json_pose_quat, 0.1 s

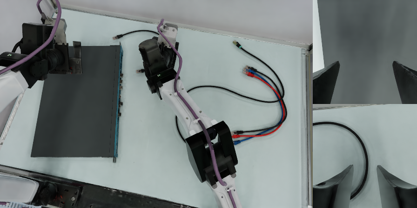R 577 13 72, 89 -8 -44, -9 -100 1, 40. L 425 340 136, 59 21 -78, 19 -97 -12, 88. Camera 155 -39 752, 29 7 -95, 20 -98 -1
{"right": {"position": [0.577, 0.013, 0.072], "rotation": [0.026, 0.847, -0.037, 0.529], "gripper": 0.040}, "left": {"position": [0.425, 0.340, 0.136], "rotation": [0.086, -0.940, -0.072, -0.323], "gripper": 0.088}}

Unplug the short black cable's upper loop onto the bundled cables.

{"right": {"position": [0.577, 0.009, 0.066], "rotation": [0.040, 0.845, -0.053, 0.531]}}
